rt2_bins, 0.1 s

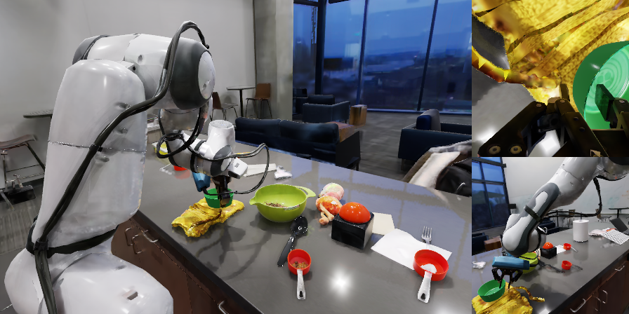R 537 354 57, 16 29 -95, 44 84 33, 35. Camera -34 -334 537, 66 68 -32, 71 -71 -6

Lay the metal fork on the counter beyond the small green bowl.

0 127 119 143 128 127 129 154
